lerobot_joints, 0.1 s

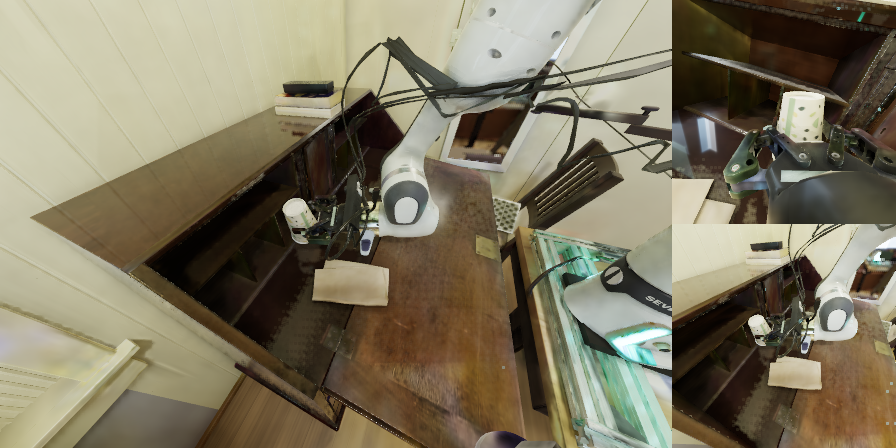R joints -3 35 5 -125 162 114 -11, 707 90 82, 95 30 -9, 31 -92 25, 75. Camera 413 412 454, 35 -64 -69, -90 -44 -5
{"j1.pos": -3.2, "j2.pos": 34.9, "j3.pos": 5.4, "j4.pos": -124.7, "j5.pos": 162.2, "j6.pos": 113.9, "j7.pos": -11.2, "grip.pos": 85}

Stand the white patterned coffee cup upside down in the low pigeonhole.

{"j1.pos": -7.5, "j2.pos": 37.3, "j3.pos": 9.0, "j4.pos": -122.7, "j5.pos": 160.5, "j6.pos": 113.4, "j7.pos": -3.5, "grip.pos": 85}
